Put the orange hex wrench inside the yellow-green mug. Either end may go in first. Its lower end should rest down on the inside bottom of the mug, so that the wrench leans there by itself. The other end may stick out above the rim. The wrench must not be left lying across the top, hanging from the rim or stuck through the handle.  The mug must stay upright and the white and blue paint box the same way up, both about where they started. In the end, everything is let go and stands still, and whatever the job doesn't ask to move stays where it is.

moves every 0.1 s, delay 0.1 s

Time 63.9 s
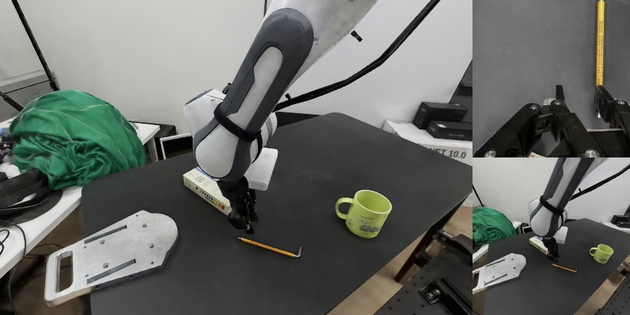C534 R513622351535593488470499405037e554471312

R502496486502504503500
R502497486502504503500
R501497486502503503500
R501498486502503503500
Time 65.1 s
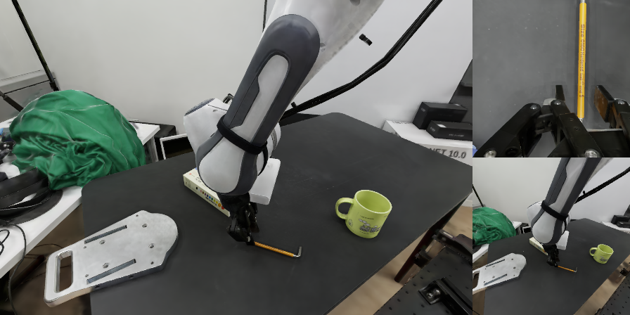C534 R514625345534593488469499405037e553471311

R500508496501503502500
R500510497502503502500
R499511497502503502500
R499512498502503502500
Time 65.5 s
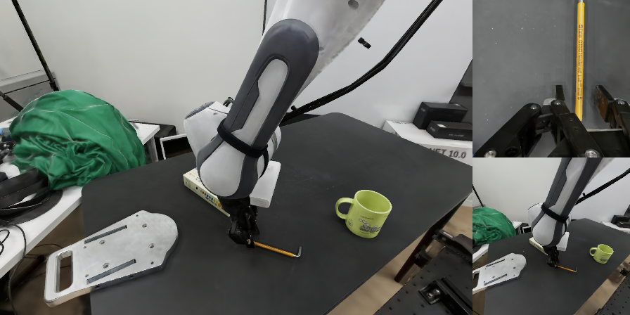C534 R514627344534593487469499405037e553472312

R499512499502503502500
R499512500502503502500
R499512500502502502500
R499515500502502502500
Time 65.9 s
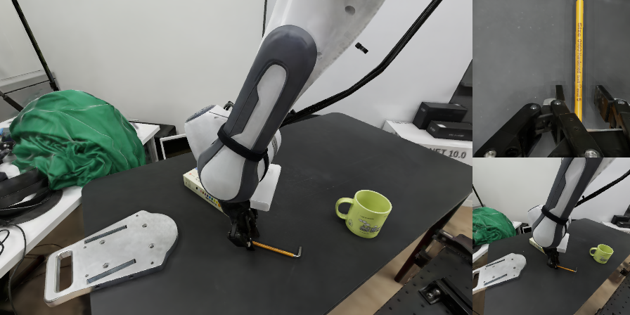C534 R514628344534593487469499405037e552472312

R500500500500500500500
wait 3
R500500500500500500463
R500500500500500500463
R500500500500500500465
R501501499500500500475
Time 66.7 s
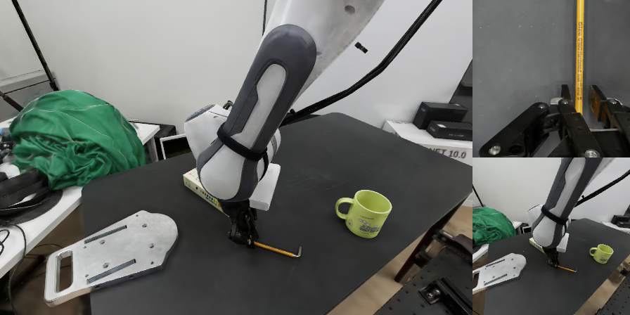C534 R513627344534593487469499405012e552472312

R501501499500500500484
R501501499500500500493
R501501499500500500493
R502501499500501500493
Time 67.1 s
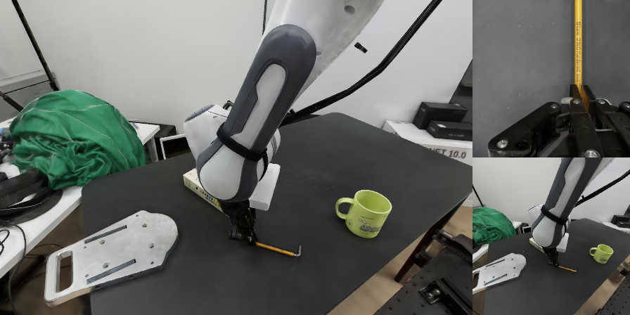C534 R513627344535593487469499405007e553471311

R502501499
R502501499
R502501499
hold
R502493499
R502485499
R505466500500499503493
R507448501500497506493
R515429502500495513493
R524417501500493517493
R524433498501495515493
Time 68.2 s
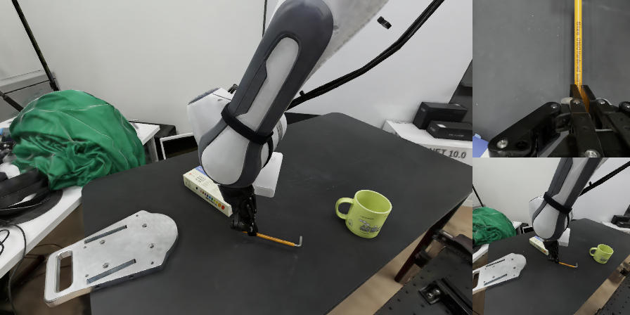C534 R514615346528595488474496403007e560464306

R533436499502494517493
R538439498502492520493
R548440500502490523493
R557439504504490524493
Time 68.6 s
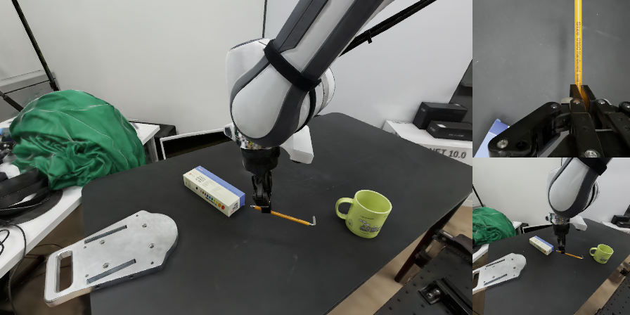C534 R525597348510599488485490402007e578452291

R558446505505491522493
R556455505505492520493
R550463503505493518493
R535474501505495513493
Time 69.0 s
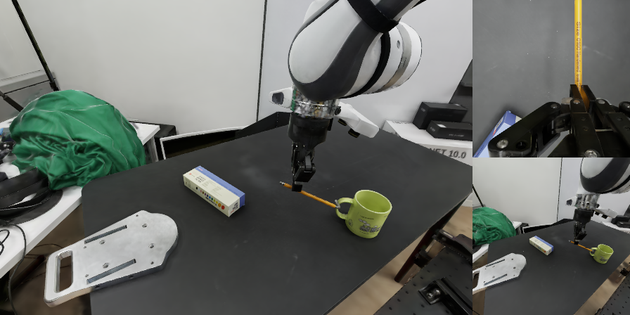C534 R540585351492599490495490401007e592447277

R534478502504495512493
R535480503503495513493
R541479505503494514493
R534482503502496512493
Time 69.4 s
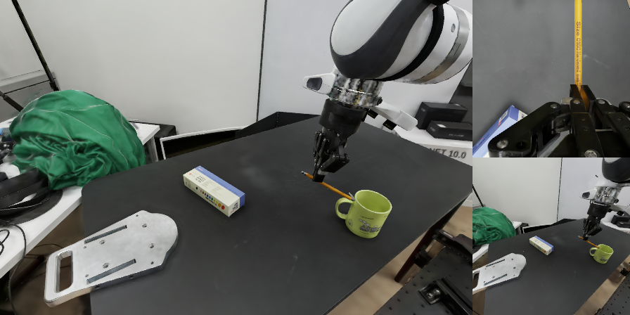C534 R549581352483598492501492400007e599447270

R536482503502496512493
R536482503502496513493
R541482504502495515493
R532484503502496512493
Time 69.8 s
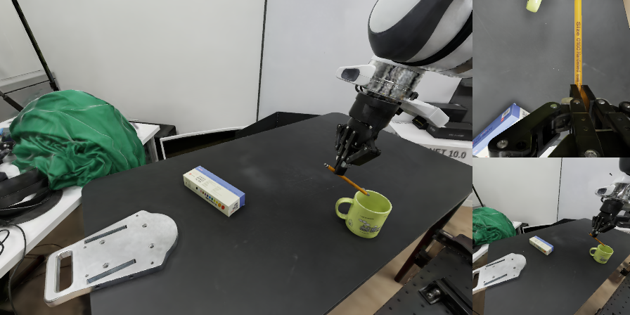C534 R561578354474596491507492401007e605448266

R533486504502496513493
R534486504502495513493
R537487506502495514493
R532487507502497512493
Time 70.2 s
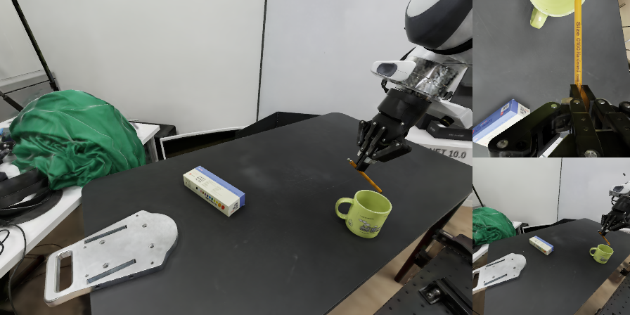C534 R572576355464593489513494401007e610449264

R528488509502497511493
R523489508502497510493
R521490508502497509493
R519492508502498507493
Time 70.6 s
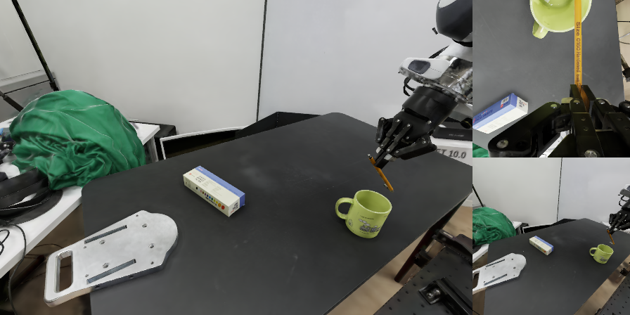C534 R580574356456589489517497402007e612449263

R517494508501498506493
R514496507501499505493
R513497507500499504493
R512497507500499504493
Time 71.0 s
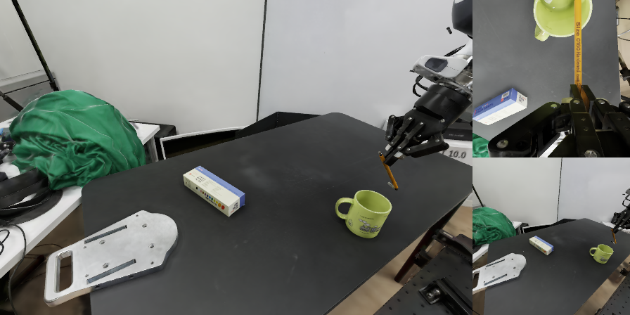C534 R584574357452587489520499402007e613449264

R512497507500499504493
R512496507501499504493
R509496507501500503493
R506496506
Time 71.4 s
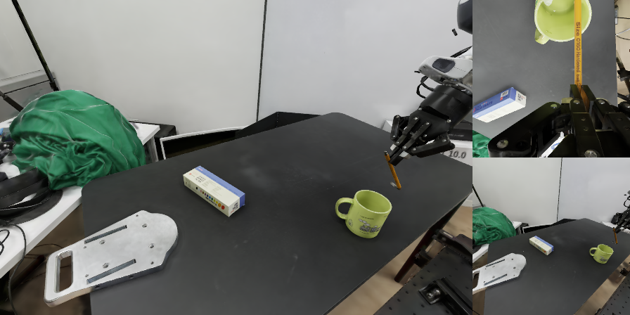C534 R587574358450586488521499402007e613449266

R503496505
R502496504
R502497504
R503497504
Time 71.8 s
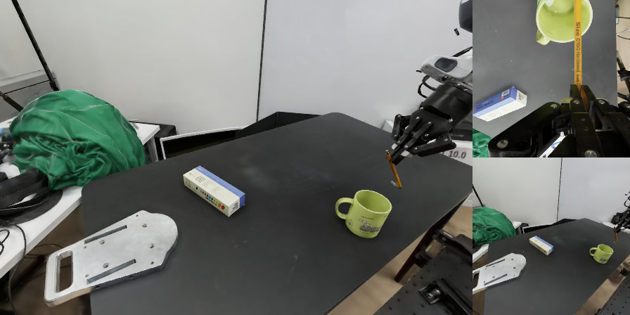C534 R587573358449585489521500402007e613449266

R503498502
R501499501
hold
hold
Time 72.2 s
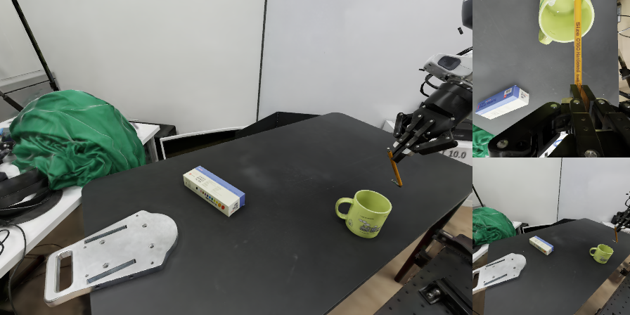C534 R588573359448585489521500402007e613449267

hold
R491499497499500502493
R484497495499500504493
R474502491498500508493
R467507489497499512493
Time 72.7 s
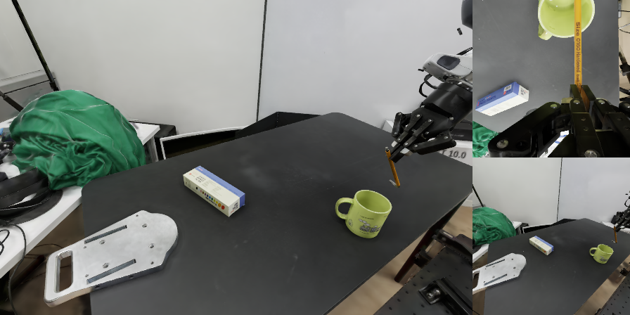C534 R584572358444582488520500402007e612449269

R472522489497499513493
R483535491497499512493
R495545494497500507493
R503550496498500503493
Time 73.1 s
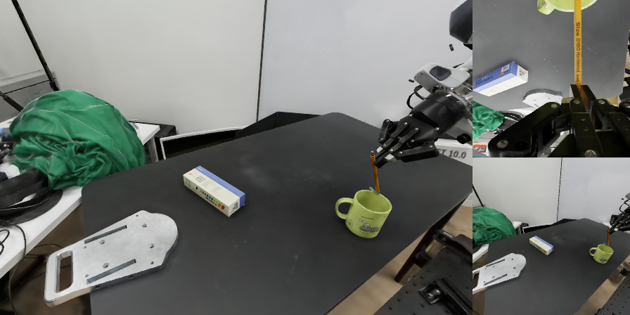C534 R577577356434574487520501402007e610449276

R507551498
R509551501
R511545502499499497493
R512540502498498497493
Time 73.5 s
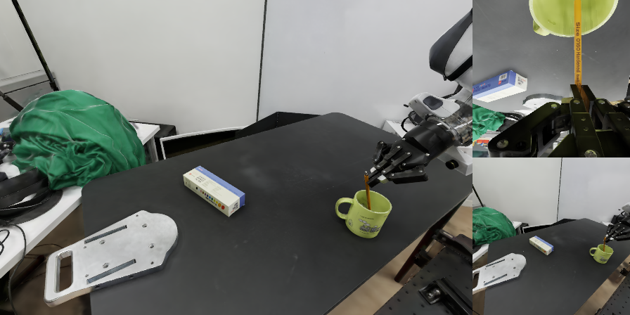C534 R578591356432572488519502402007e601450291

R510531501498498497493
R508524501499498498493
R506517501
R503512500
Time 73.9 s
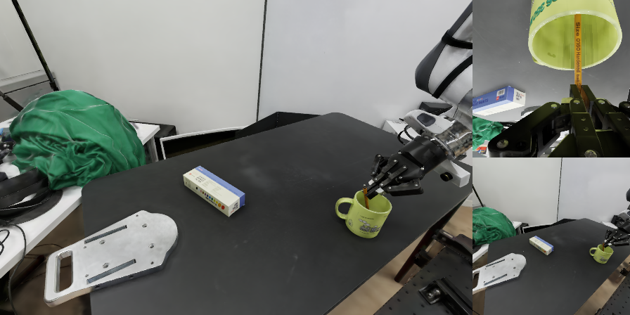C534 R581598356433573487521501402007e594453301

R502507499
R501504499
R500502498499500499521
R500501498499501499521
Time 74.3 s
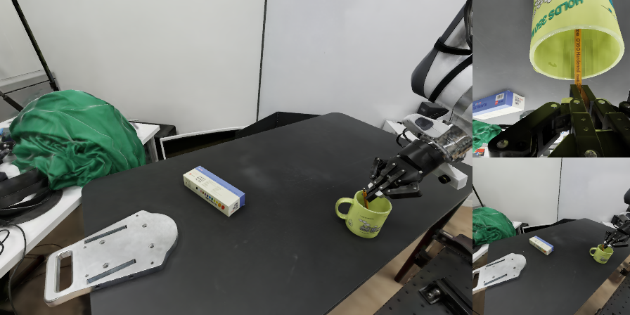C534 R581600357433573486521501402012e592454304

R500500498499501499520
R500500498499501499511
R500500498
R500500498
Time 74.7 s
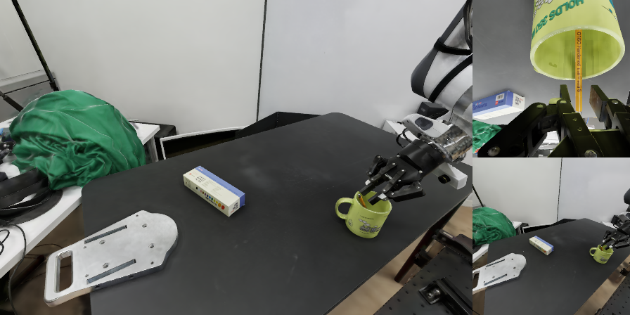C534 R581600357433573486521501402028e592454304

R500500498
R500500498
R500500498
R500500498
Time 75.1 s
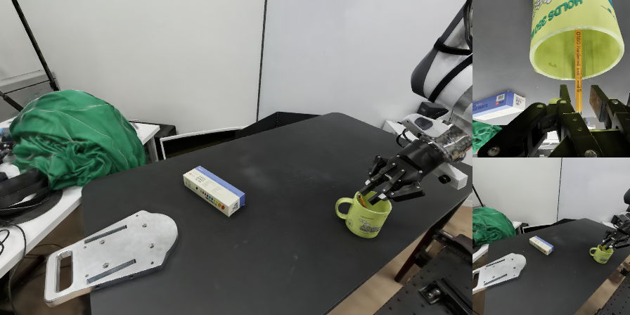C534 R581600356433573486520500402028e592454304

R500500498
hold
R506491500501499499512
R511481502501499498512
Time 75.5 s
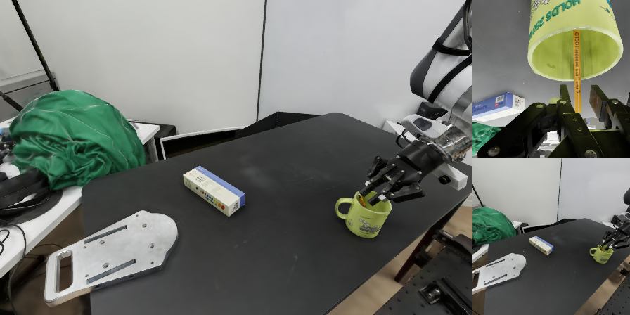C534 R581600356434574486520499402030e593453302

R518462504502500493520
R523446506504500488511
R521431508506501487521
R515423507508502489513
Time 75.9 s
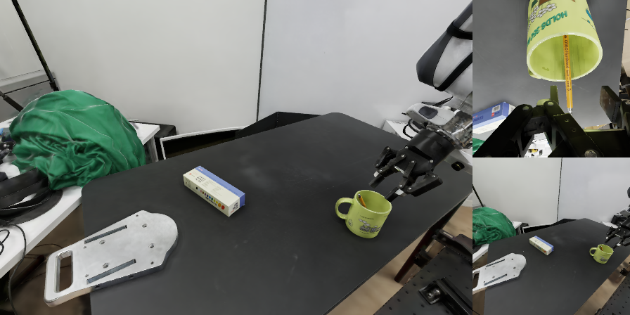C534 R590589358448584483523495403054e603450287

R507440503508503495511e547498414
R502462499506503498500e527501443
R501484495503501499500
R502499493
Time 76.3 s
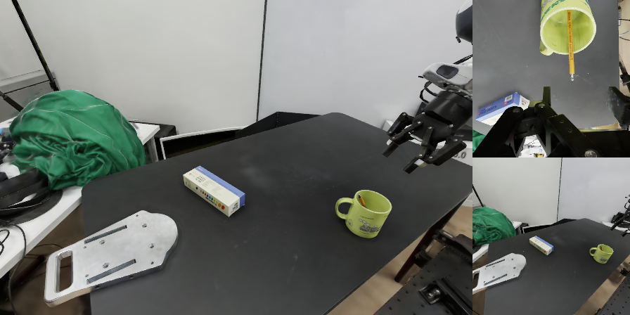C534 R590575359449585490520501402062e613449270

R503504494
R504505496
R505503498
R505502500
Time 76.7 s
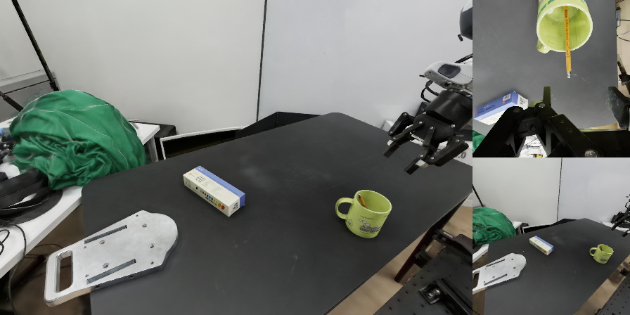C534 R590576358450586489521500402062e613449268

R504501500
R502501501
hold
hold
